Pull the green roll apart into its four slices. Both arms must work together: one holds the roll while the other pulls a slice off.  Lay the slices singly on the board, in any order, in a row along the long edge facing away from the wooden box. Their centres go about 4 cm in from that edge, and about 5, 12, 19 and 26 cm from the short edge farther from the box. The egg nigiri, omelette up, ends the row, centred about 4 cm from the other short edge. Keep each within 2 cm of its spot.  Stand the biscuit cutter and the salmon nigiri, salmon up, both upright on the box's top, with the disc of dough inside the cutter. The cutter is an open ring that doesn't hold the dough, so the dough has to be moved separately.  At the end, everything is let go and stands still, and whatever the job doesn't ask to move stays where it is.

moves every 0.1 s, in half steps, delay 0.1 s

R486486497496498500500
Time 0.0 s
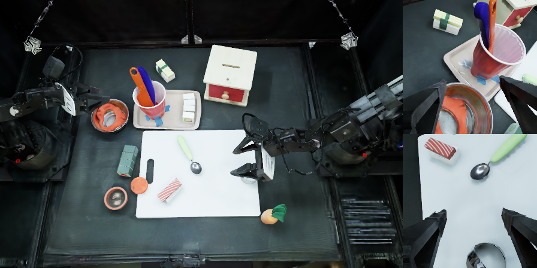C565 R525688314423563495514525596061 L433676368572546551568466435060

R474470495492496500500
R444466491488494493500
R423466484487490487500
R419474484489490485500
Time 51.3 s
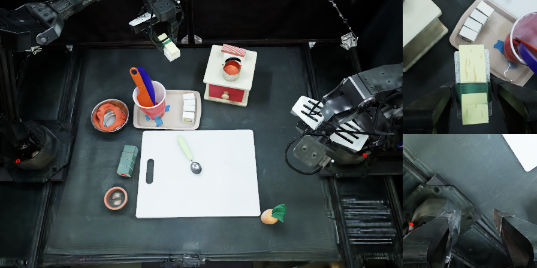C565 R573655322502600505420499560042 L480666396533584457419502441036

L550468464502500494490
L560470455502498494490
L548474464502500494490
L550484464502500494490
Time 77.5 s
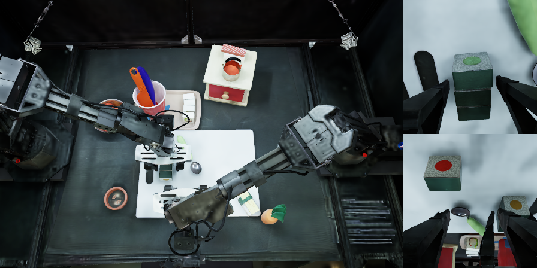C565 R495696305500591541400502495053 L479708321497600499600503500053

R446498534 L498502506
R444498541 L498502504
R438498545 L498502504
R446496538
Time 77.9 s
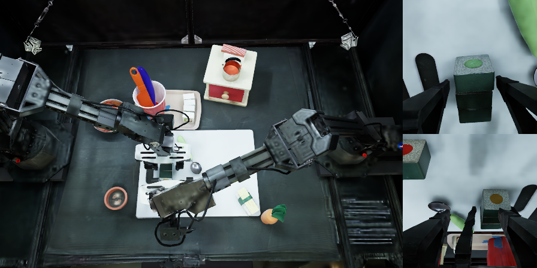C565 R485697310500591541400503494053 L478708322497600499600503500053

R462510534
R475520529
R479524523
R481522521
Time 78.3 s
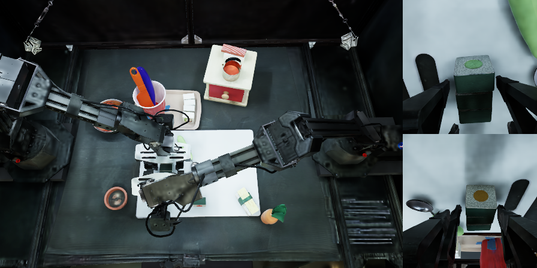C565 R481700314500591541400502495053 L478708322497600499600503500053

R487518519500504502500
R491514518
R491510514
R493512512
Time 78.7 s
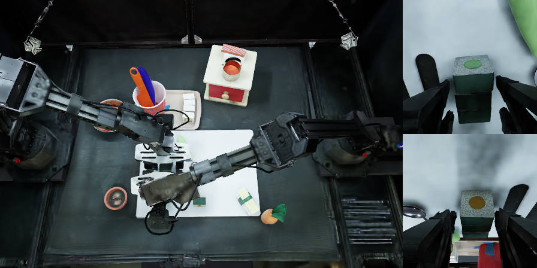C565 R480703316500591541400502495053 L478708322497600499600503500053

R495514514
R497518514
R497516516
R499510514
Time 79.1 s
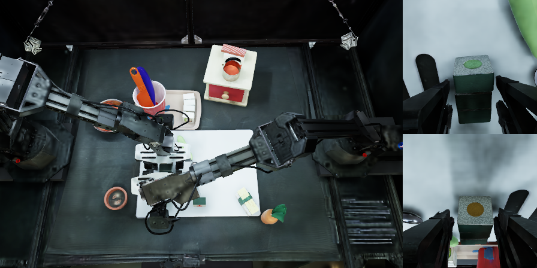C565 R480706316499591541400502495053 L478708322497600499600503500053

R497504514
R497500512
R497500512
R498498510
R498500510
R498498510
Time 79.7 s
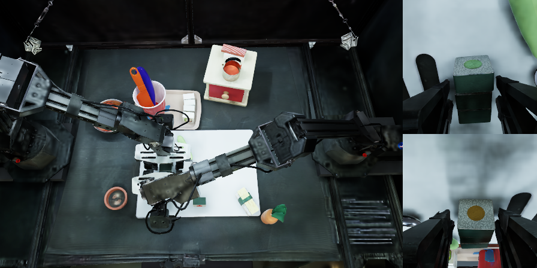C565 R480707317500591541400502496053 L478708322497600500600503500053

R498498504
R498498502
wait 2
R498500496
R498500492
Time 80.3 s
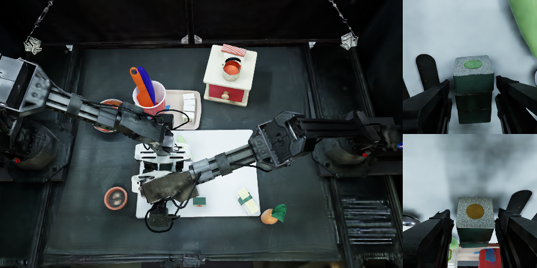C565 R480707317500591541400502496053 L478708322497600500600503500053

R496498494
R496496494
R496494494
R496494494
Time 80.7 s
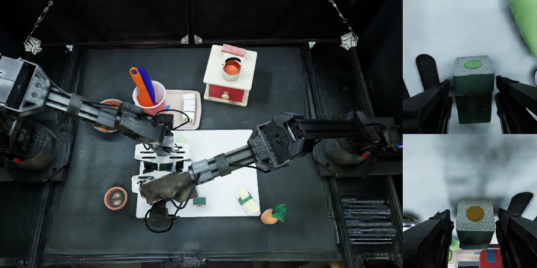C565 R480707317500591542400502497053 L478708322497600500600503500053

R496494494
R496494494
R498496496500500500460 L500500500500500500460
R500498496500498500460 L502498502500500500460
R500500496500498500460 L502498502500500500460
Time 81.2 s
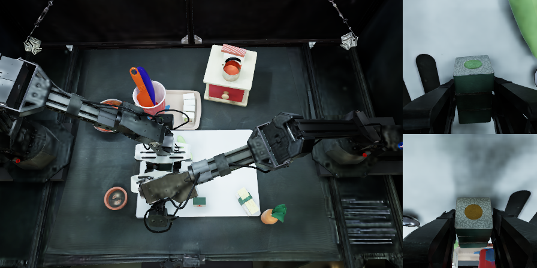C565 R480707317500591541400502497037 L478708322497600500600503500037

R500500498500498500464 L502500500500500500463
R500500498500500500464 L504498500500500500463
R500500498500500500464 L502500500500500500463
R500498490
R499498480
R499496470
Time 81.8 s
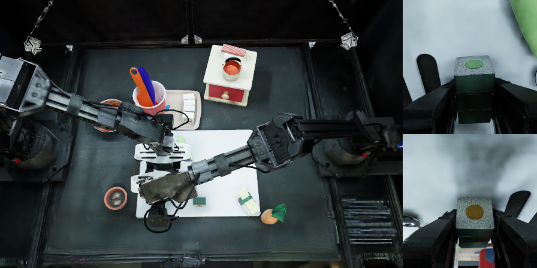C565 R479707317501591542400502498037 L478708322497600499600503500037

R500496466
R502494458 L504500504
R502494454 L502500508
R502494448498494502490 L504500508
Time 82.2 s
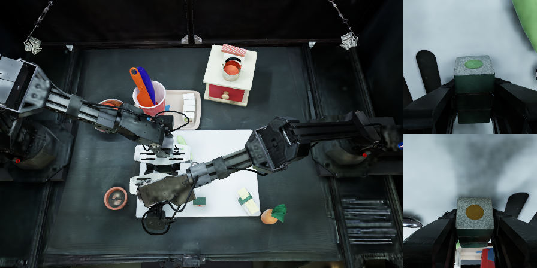C565 R479707316502590542400502501037 L478708320497600499600503499036

R503492440498492502490 L504500508
R513488429498490502490 L504500510
R522480425496490502490 L502502510
R533478437498494500490 L498502496
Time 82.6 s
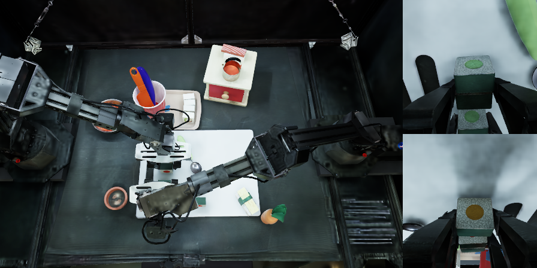C565 R481707306500591542400502496037 L479708323497600500600503501036

R534470456 L497502488
R534474462498500502490 L497502488
R532484457 L498502490
R521498469 L496502494
